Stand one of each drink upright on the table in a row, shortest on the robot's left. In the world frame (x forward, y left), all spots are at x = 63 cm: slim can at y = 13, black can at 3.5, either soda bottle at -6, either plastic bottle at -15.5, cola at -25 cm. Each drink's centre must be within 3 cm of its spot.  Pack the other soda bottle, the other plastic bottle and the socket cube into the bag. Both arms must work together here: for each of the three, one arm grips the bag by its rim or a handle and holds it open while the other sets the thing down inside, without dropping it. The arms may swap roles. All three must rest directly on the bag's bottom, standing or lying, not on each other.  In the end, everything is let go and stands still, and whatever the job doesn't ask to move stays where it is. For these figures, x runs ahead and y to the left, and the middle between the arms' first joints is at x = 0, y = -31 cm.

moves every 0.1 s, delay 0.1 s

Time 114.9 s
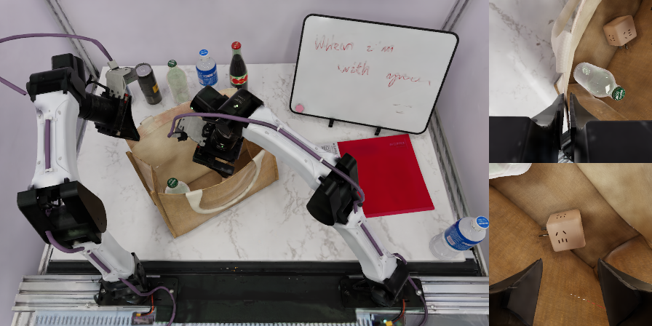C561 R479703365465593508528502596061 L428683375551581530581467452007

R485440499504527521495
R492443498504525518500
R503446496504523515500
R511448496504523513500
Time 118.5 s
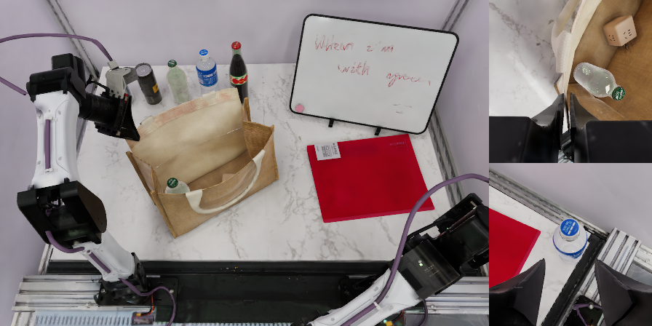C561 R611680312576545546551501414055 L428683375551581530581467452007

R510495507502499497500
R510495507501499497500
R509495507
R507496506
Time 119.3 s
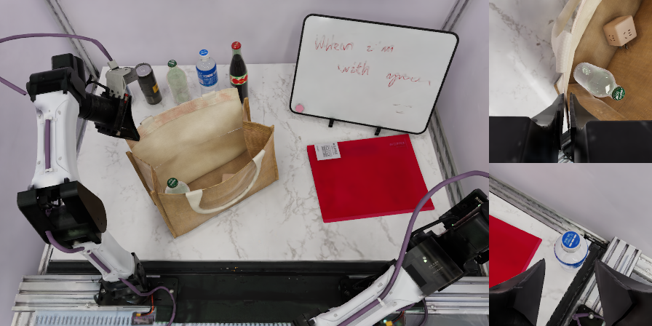C561 R614679314577542548553501415055 L428683375551581530581467452007

R500502499
R500502499
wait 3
R504505501
R508509503
R515517508
R521520512
R523520514
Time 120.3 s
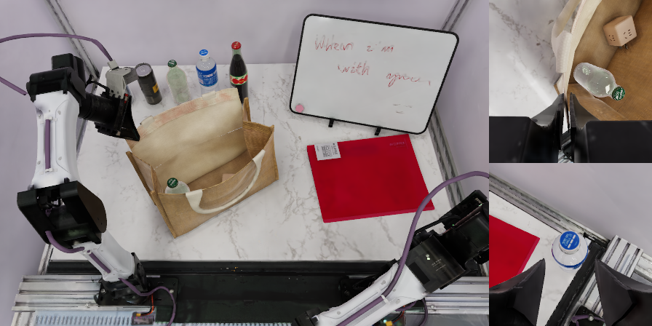C561 R616684315576544547552500415055 L428683375551581530581467452007

R523516514502500497500
R519508512503500496500
R516502510504500495500
R511496507504500495493
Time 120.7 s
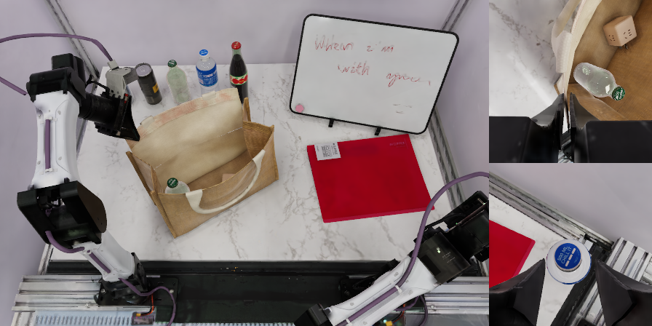C561 R622692318576547546552500415055 L428683375551581530581467452007

R507494505503500496493
R504493503503500497495
R502494502
R501495502
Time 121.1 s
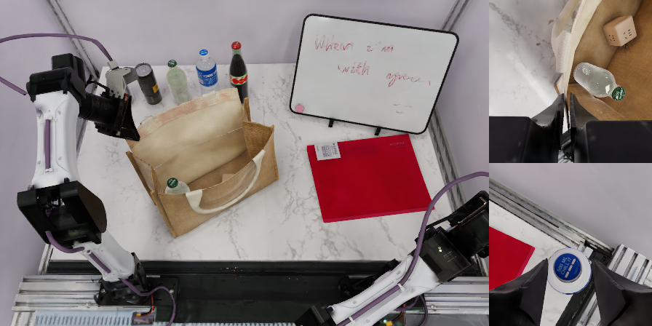C561 R624692319577544547552500415049 L428683375551581530581467452007

R500496502
R500497501501500499460
R500498501501500500460
R500498501501500500463
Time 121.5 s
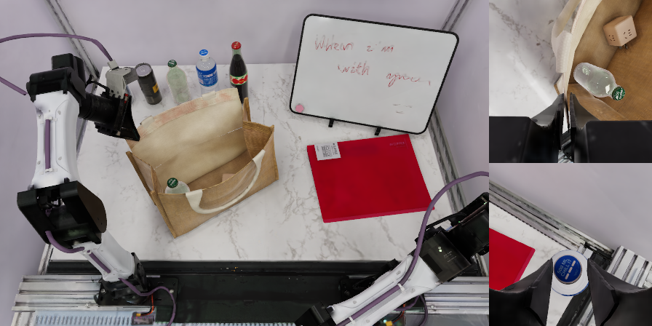C561 R624691319577543547552500415033 L428683375551581530581467452007

R500498500501500500472
R500498500501500500472
R500498501500500500472
R500494501
R500490500
R500482500
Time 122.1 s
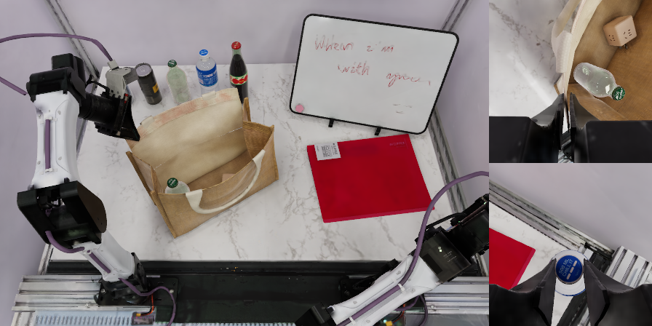C561 R624691319577543547552500415029 L428683375551581530581467452007

R500474500
R499470500
R500468500503500497490
R501468500504500494490
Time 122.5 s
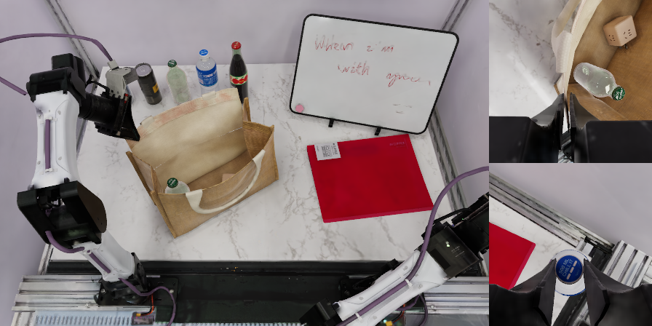C561 R624691319574549546552500415029 L428683375551581530581467452007

R503468502505500492490
R504468503506500491490
R505468503506500490490
R505468503506500490490
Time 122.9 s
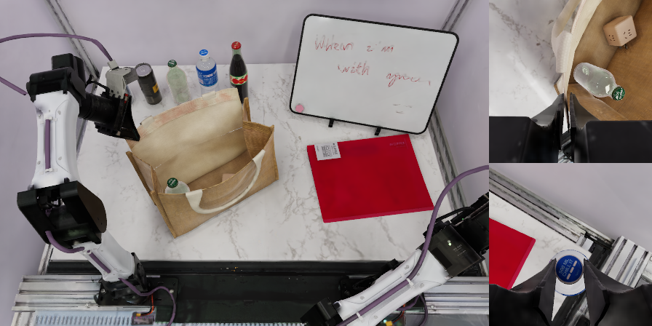C561 R623691318573551545552500415029 L428682375551581530581467452007

R505468503506500490490
R505469503506500491490
R506474503505500492490
R505483503504500494490
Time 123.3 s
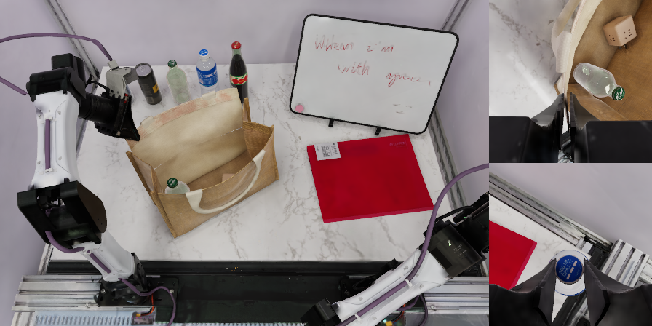C561 R623687318575548546552500415029 L428682375551581530581467452007

R504491503503500496490
R503495503502500497490
R503498502
R502500502
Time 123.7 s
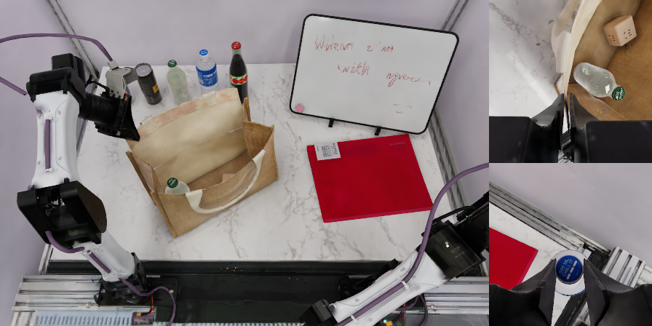C561 R624683319577543547552500415029 L428682375551581530581467452007

R501501501
R500502501
R500503500
R500504500
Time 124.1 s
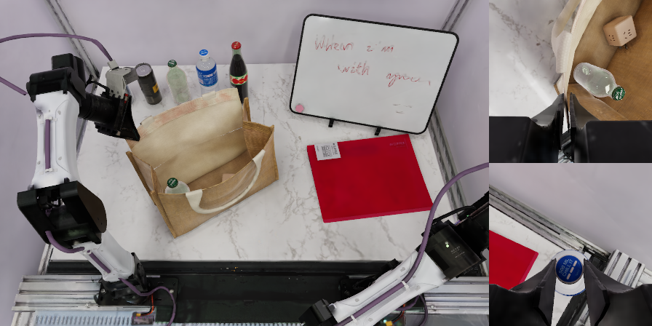C561 R624682319578542547552500414029 L428682375551581530581467452007

R500504500
R500504500
R500504500
R500504500
R496500503499498501490
R492497505499496501490
R483488511499491501490
R476480513499487501490
R464466517499481501490
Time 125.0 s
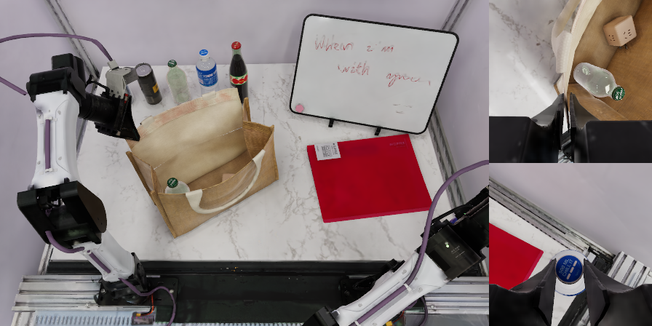C561 R622682322574542552557500418029 L428682375551581530581467452007

R455456520500476500490
R447451522500470501490
R442453522498467501490
R441458519496466502490
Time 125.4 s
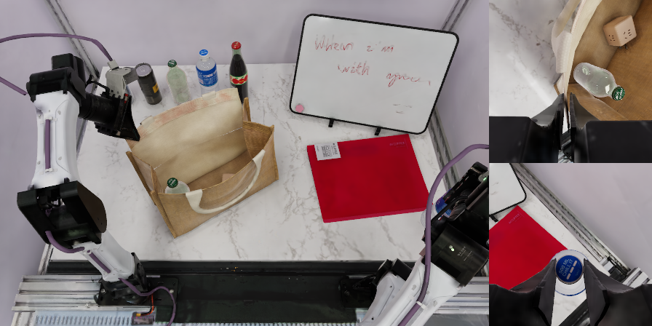C561 R609667331558539571577501436029 L428682375551581530581467452007

R439461518495465502490
R441464514494466502490
R443464511495467501490
R443464510495467500490
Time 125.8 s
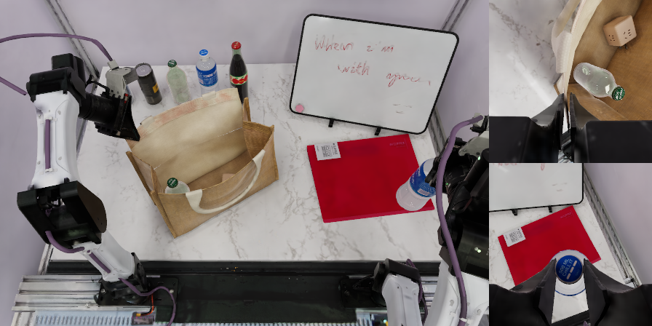C561 R590652340526539588596501472029 L428682375551581530581467452007

R442464509496467500490
R438464509496466499490
R436464508496466499490
R433465507496467498490
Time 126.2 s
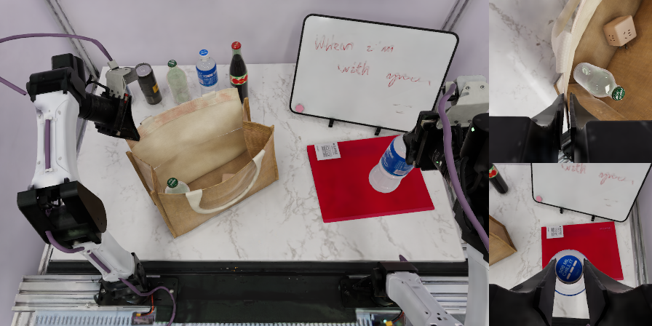C561 R571639346491540591600502509029 L428682375551581530581467452007

R433467507497468498490
R432470506499470498490
R434473505500472498490
R433471501503474500490
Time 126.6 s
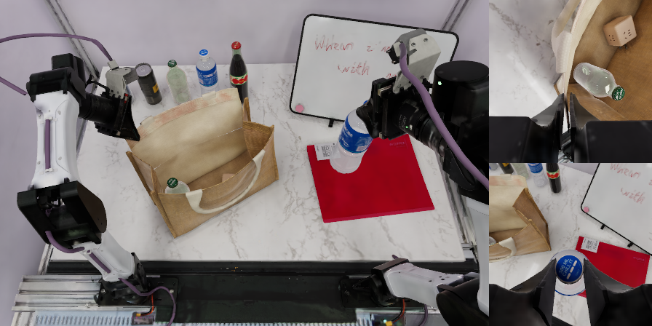C561 R547628354460541582590502543029 L428682375551581530581467452007

R432470502506475502490
R431471504509477504490
R430470506511478506490
R432470509513480508490
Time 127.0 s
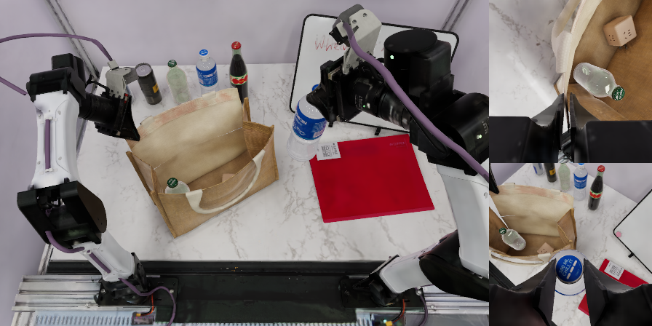C561 R523621357440538570577503564029 L428682375551581530581467452007

R434469511515482510490
R441477510513483509490
R446483508511484507490
R448497506508483504490
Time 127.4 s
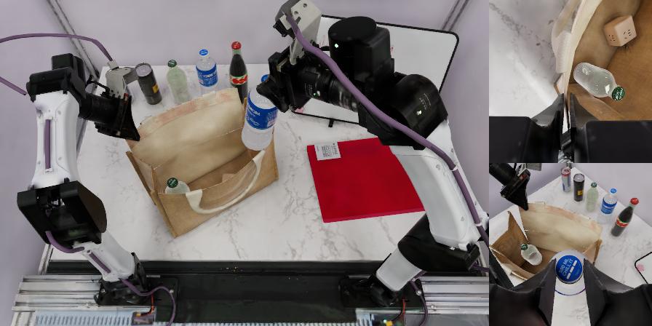C561 R502620362426531560564503577029 L428682375551581530581467452007

R449508505506483501490
R449523501503481498490
R449537500501479495490
R450551499500478493490
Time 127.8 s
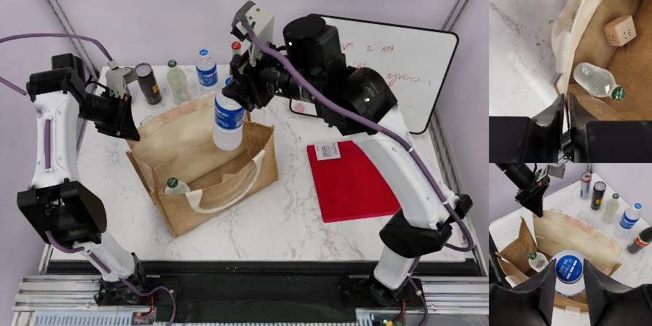C561 R485627365419531549553503585029 L428682375551581530581467452007

R451559499500477492490
R454562497501477494490
R457559496503477497490
R462556496504479500490
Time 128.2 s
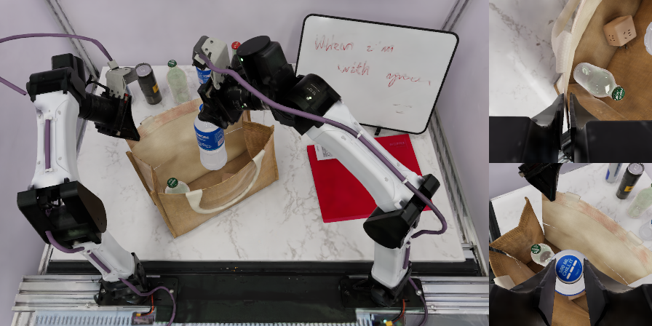C561 R471651367416543532537504593029 L428682375551581530581467452007

R466552496505481502490
R474545496505484504490
R481540497505487505490
R489531496505491505490
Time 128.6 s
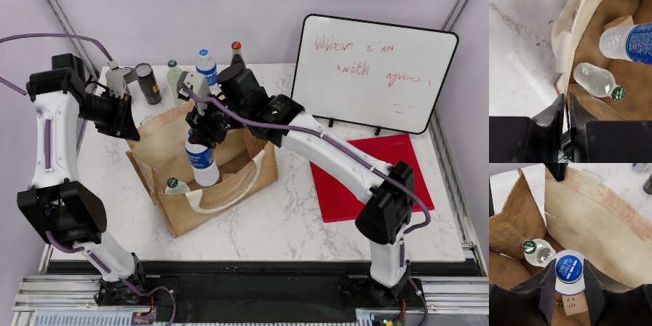C561 R462673368414547520525505597029 L428682375551581530581467452007

R493525496505493505490
R495516496505494505490
R496511496505494505490
R497505495504494505490
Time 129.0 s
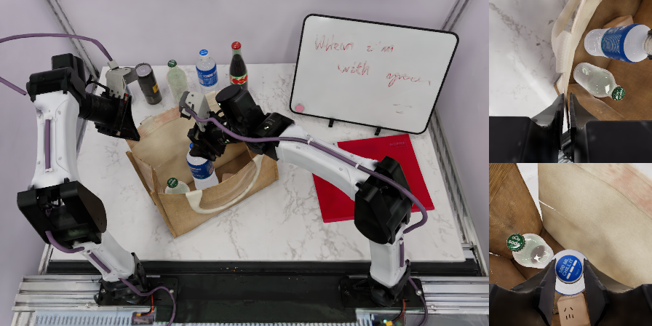C561 R460687369413546519523504597029 L428682375551581530581467452007

R497503495504494504490
R499501494503494503490
R499500494503495503490
R500500494502495502490
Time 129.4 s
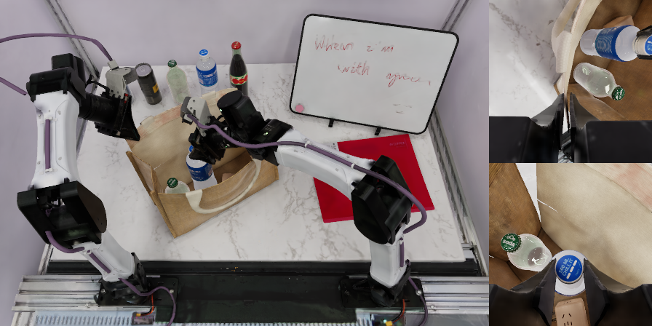C561 R459690369412543519522503597029 L428682375551581530581467452007

R502500494502496501490
R503501494501497499490
R504501494501497499490
R504501495501497498490
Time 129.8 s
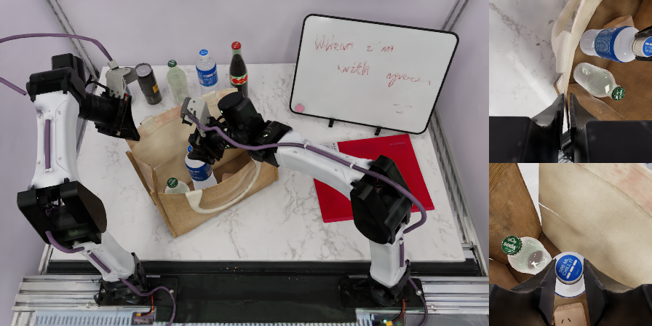C561 R458690369411541518521503598029 L428682375551581530581467452007

R504501495501497498490
R504501495501497498490
R504501495501497498490
R504501495
R505501496
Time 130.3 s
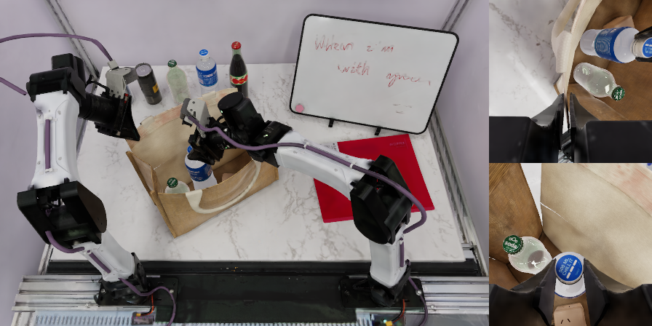C561 R458690368410541517519502598029 L428682375551581530581467452007

R505501497
R504501498
R504501499
R504501499
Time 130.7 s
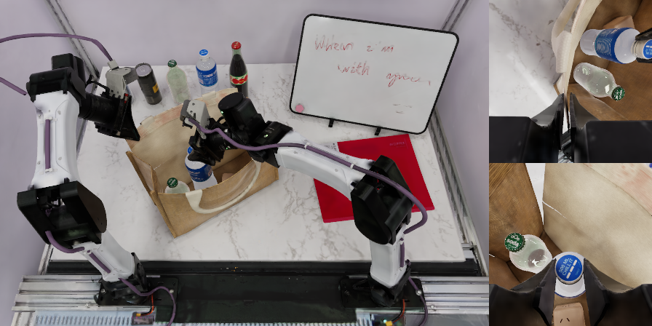C561 R458690368410541515517501598029 L428682375551581530581467452007

R503501499
R503501500
R502500500
R502500500
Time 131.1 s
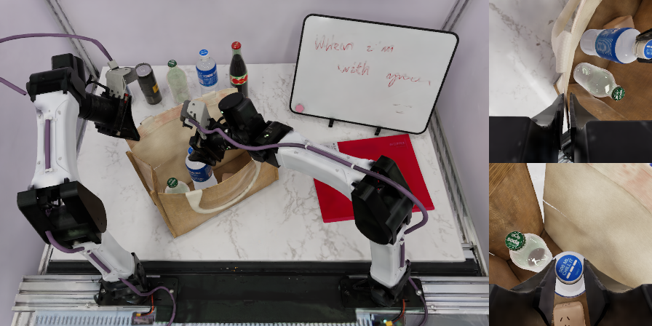C561 R459690367410541515517500599029 L428682375551581530581467452007

hold
hold
hold
hold
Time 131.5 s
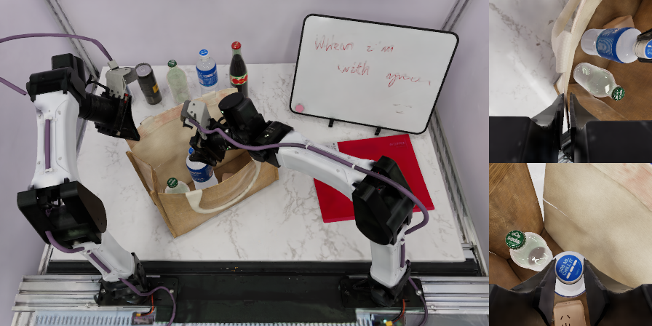C561 R459690367411542515517501598029 L428682375551581530581467452007

hold
R500500500499501500524
R500500500499501500524
R500500500499501500523
R499504500
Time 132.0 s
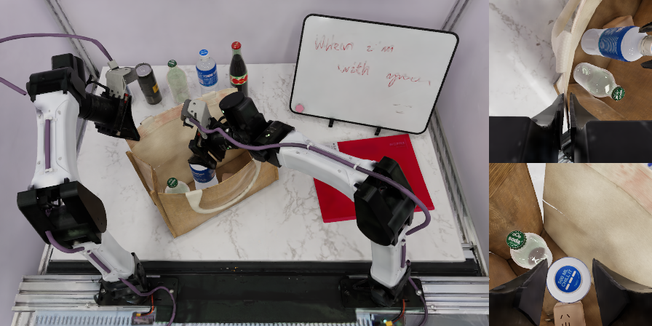C561 R460688367410541516518500598051 L428682375551581530581467452007

R498510501
R498511501
R498511501
R502506501
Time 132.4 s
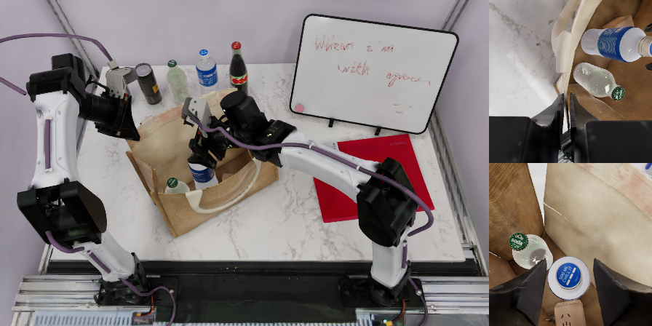C561 R460687367410541517518500598052 L428682375551581530581467452007

R506502500
R512494499
R518487496
R522478495
R524468494
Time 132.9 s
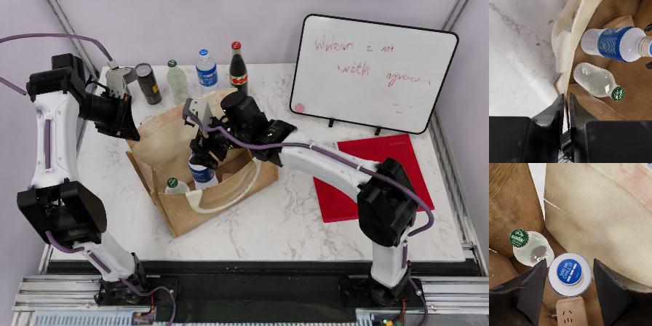C561 R461688367411543517519502598052 L428682375551581530581467452007

R518459490500500502500 L501499497503500501494
R510455487500500503500 L503498494507500503494
R507454474 L506496488512500506494
R506456462498500501500 L508495484516500508494
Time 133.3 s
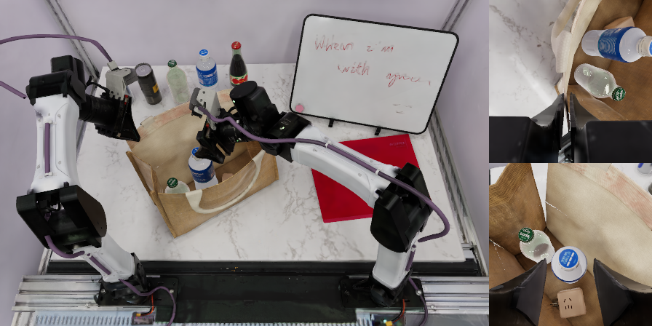C561 R466678366411541519521501598052 L428682374550580534581470450007

R510461445 L506496486514499509494
R512461433499499498500 L502498492512498510494
R516466433 L496500501507497508528
R520475438500500497500 L493501506505497507528
